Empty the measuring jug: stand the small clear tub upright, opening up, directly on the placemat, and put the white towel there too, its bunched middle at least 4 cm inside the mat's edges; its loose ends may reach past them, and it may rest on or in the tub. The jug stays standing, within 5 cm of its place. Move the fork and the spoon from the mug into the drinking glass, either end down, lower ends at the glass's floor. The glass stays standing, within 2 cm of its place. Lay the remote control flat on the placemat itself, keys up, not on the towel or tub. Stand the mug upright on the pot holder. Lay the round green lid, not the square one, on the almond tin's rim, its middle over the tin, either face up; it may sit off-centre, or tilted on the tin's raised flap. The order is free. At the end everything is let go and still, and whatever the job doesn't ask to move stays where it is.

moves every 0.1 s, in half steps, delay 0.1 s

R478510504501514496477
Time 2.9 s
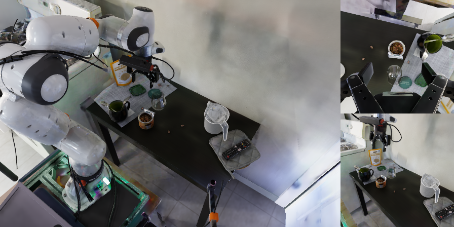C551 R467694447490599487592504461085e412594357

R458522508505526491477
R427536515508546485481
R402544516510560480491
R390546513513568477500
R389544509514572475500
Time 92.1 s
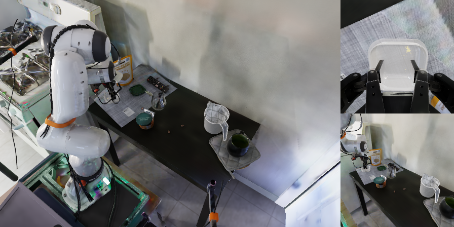C551 R411768495499600500540500408047e421617418

R501496499
R501496499
R501496499
R501496499
R501496499
R501496499
R501496499
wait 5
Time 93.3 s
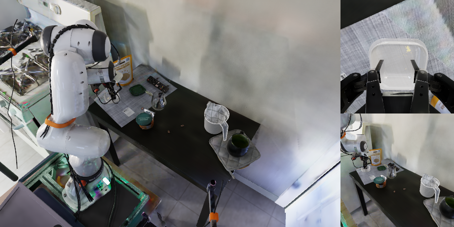C551 R411768494500600500540500408047e421616418

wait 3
R497500500500500500483
R497500500500500500483
R497500500500500500486
hold
hold
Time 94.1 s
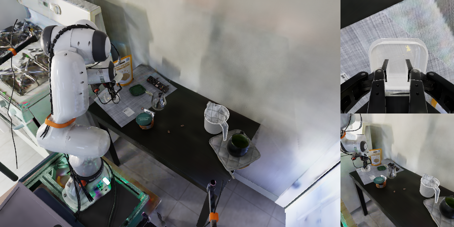C551 R412768494500600500539500408030e421616417

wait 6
R500474500
R500448500
R503406497500504500500
R505374491499508501500
R529350480499514501500
R551340468497516503500
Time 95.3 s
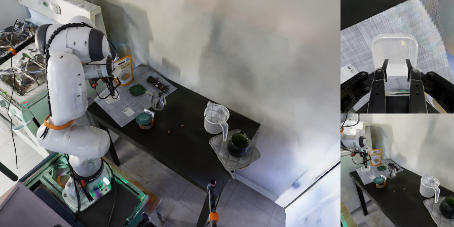C551 R412756496500600501538501407030e420611411

R583352454497514503500
R606368443497514503500
R625394435499518504500
R634412433497522506500
R640430433497534506500
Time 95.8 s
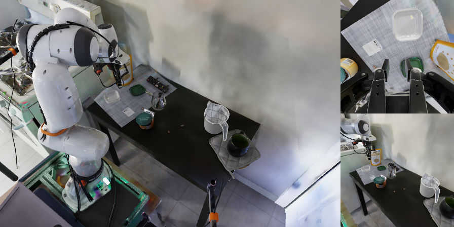C551 R430730490502600501527501404030e420600392

R643440436499542507500
R643448439499546507515
R643454441500546506515
R645460443500544506512
R643464444502544507500
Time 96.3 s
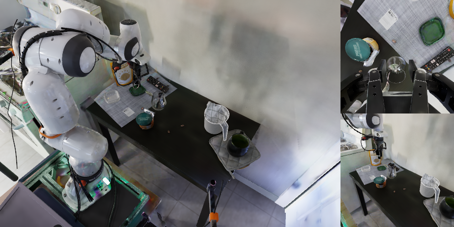C551 R460720478502600500501500400044e422597381

R645468448502540507500
R648468454502538507500
R651470457500536508500
R654474459500536508500
R657480462500536508500
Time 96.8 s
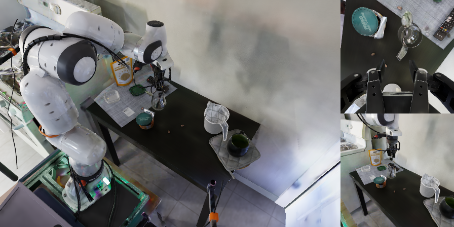C551 R489713465503600501476502403045e426596377

R661488466500536508500
R663496467500542508500
R667502469500546508500
R669510470499550507500
R671516470500556506500
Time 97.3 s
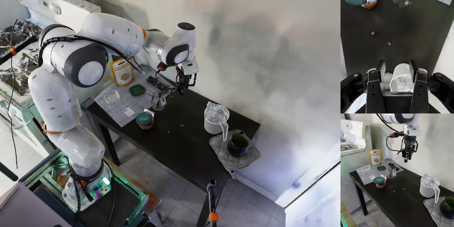C551 R519709453502600501451502413045e434599380

R672530473500544506500
R672540473500530506500
R659566477499520507500
R646588482500512506500
R607602495500508506500
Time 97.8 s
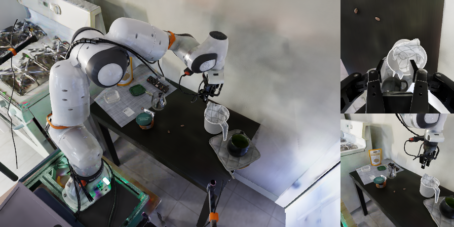C551 R548714443502600500432502427045e448606388

R575606507500506506500
R546576518
R531544523
R525518523
R522504520506498500500
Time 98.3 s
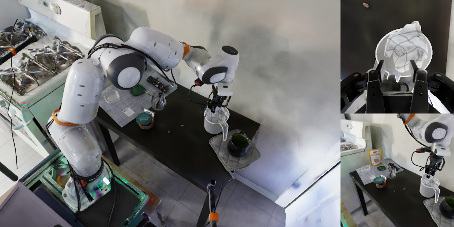C551 R557728441500600498429498430045e458615395

R519502518506498500500
R513506512
R509510505
R504510501
R503506500
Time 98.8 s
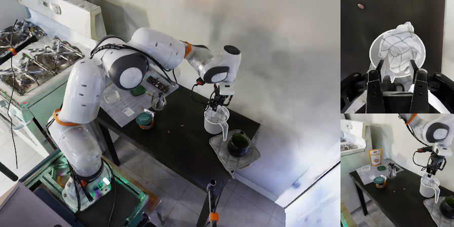C551 R559728443500600501429501429045e459616396

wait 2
R497496500
R496496499
R496498499
R496498499
R496498499
R496498499
R496498499
R496498499
R496498499
R496498499
R496498499
R497498497
R497498497
R496498499
R496498499
R494498497
R496500499
